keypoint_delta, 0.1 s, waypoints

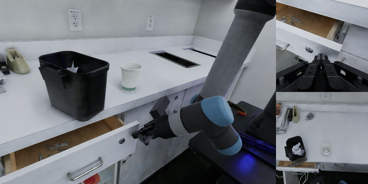R 41 402 410, -66 68 33, 44 -1 90, 1. Camera 329, 5 49 87, 99 -11 0

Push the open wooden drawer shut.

R488501510504498512501498503
